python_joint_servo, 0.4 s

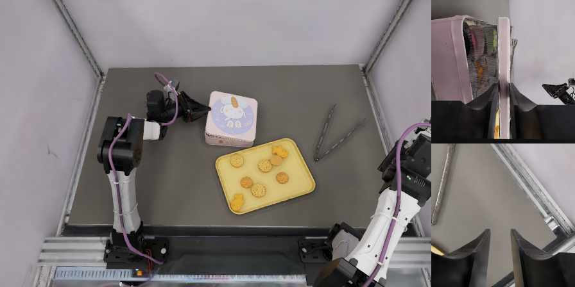R joints -37 47 51 -44 -1 0, 195 -452 198, 60 -45 -66, -60 -80 0, 26. L joints -7 127 69 45 53 -69, 478 88 99, 48 -87 -14, -9 -21 97, 14. Camera -159 13 965, 49 4 -87, 1 -100 -4
right.servo_j([-0.654, 0.820, 0.886, -0.766, -0.010, -0.004])
right.gripper.move(0.026)
left.servo_j([-0.122, 2.219, 1.202, 0.783, 0.929, -1.201])
left.gripper.move(0.014)

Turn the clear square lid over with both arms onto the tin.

left.servo_j([-0.108, 2.297, 1.233, 0.850, 0.945, -1.304])
left.gripper.move(0.000)
